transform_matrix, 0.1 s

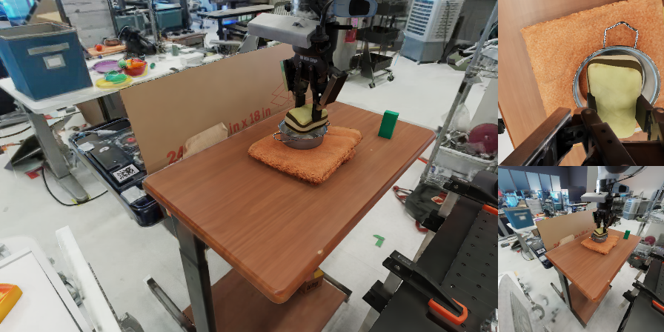R 610 36 98, -2 0 -100, 100 -8 -2, 40. Camera 287 476 343, 61 -54 -58, -66 -75 -1
matrix: 0.083 0.996 -0.020 0.610 0.997 -0.083 -0.001 0.036 -0.002 -0.020 -1.000 0.098; gripper: 0.040

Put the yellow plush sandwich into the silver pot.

matrix: 0.081 0.997 -0.003 0.619 0.997 -0.081 -0.001 0.037 -0.002 -0.003 -1.000 0.079; gripper: 0.000
